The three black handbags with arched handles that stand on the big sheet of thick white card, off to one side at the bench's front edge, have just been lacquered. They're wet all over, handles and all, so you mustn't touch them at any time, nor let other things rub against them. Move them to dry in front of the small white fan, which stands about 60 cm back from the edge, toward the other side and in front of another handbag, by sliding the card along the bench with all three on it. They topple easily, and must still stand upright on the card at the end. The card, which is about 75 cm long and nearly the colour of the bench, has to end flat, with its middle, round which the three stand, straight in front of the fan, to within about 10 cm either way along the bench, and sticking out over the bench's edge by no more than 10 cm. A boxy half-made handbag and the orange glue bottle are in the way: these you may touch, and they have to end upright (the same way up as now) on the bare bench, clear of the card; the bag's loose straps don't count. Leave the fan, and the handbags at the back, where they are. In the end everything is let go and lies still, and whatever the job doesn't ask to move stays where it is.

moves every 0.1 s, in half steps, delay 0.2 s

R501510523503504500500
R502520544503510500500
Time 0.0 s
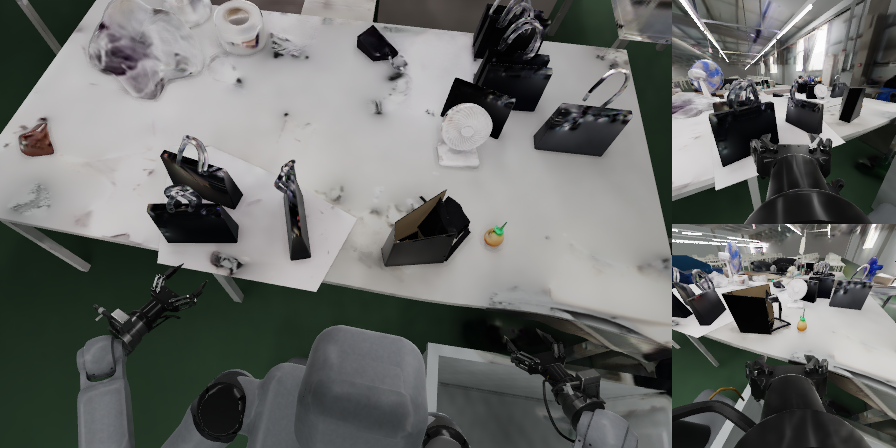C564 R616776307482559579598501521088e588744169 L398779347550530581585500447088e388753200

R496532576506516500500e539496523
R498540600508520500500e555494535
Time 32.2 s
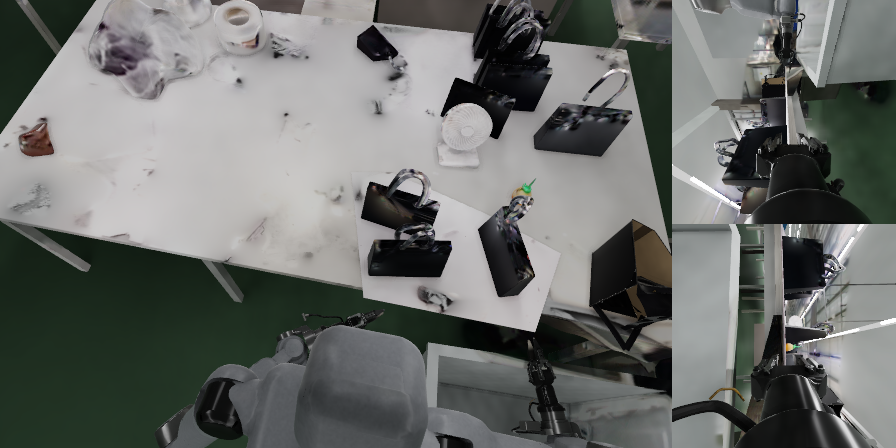C564 R644821311492500600501400500034e630733227 L532820333591499541501600500034e400796241

hold
hold
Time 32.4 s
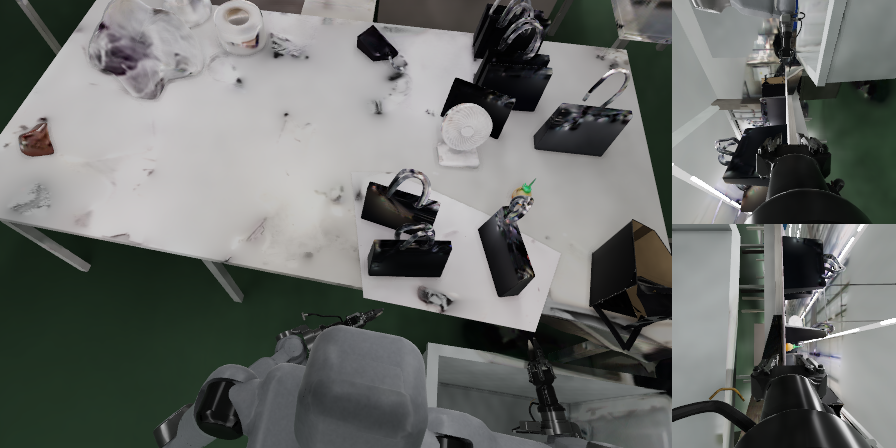C564 R644821311493500600501400500034e630733227 L532820333591499541501600501034e399796241

hold
hold
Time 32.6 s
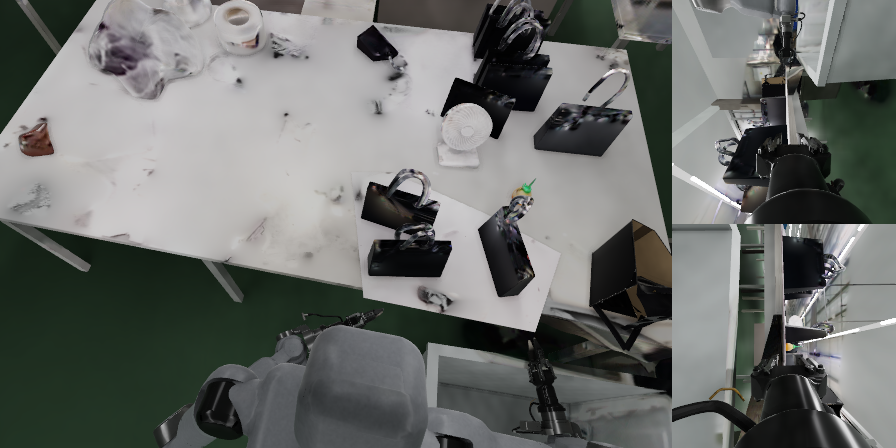C564 R644821311493500600501400500034e630733227 L532820333591499541501600501034e399796241

hold
hold
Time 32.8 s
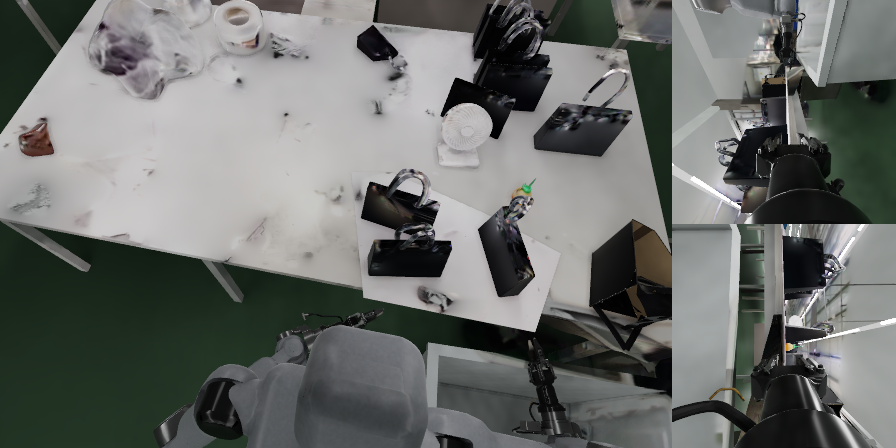C564 R644821311493500600501400500034e630733227 L532820332591499541501600501034e399796241

hold
hold
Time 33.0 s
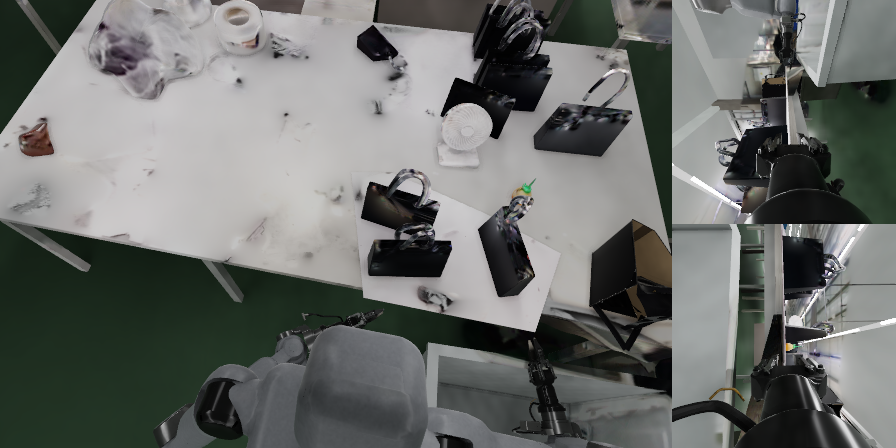C564 R644821311493500600501400500034e630733227 L532820332591499541501600501034e399796241

hold
hold
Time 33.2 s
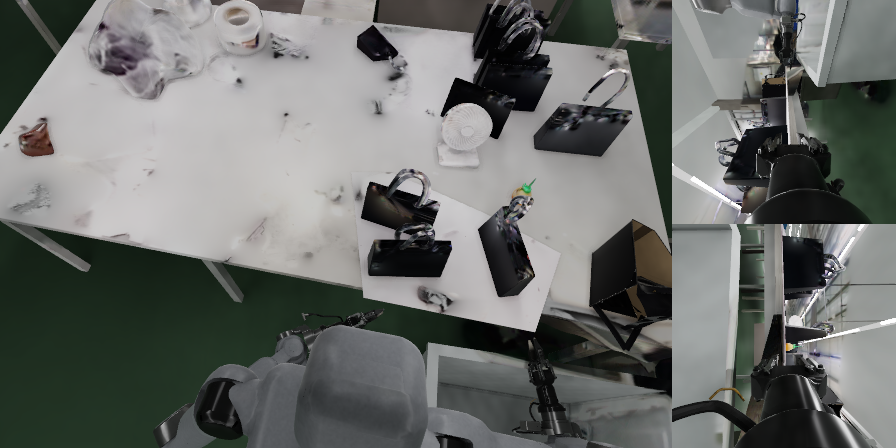C564 R644821311493500600501400500034e630733227 L532820332591499541501600501034e399796241

hold
hold
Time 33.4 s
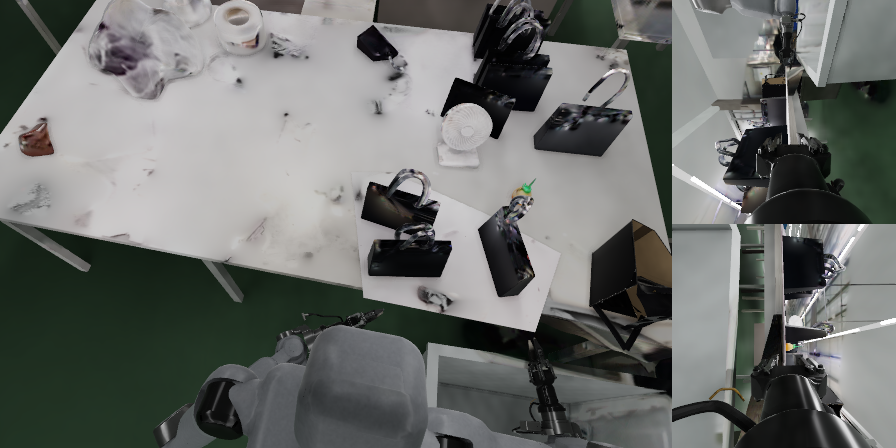C564 R644821311493500600501400500034e630733227 L532820332591499541501600501034e399796241

hold
hold
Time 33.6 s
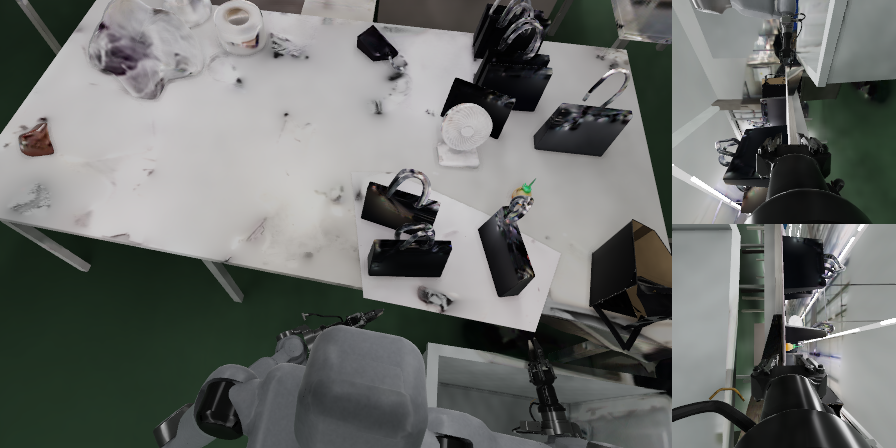C564 R644821311493500600501400500034e630733227 L532820332591499541501600501034e399796241

done
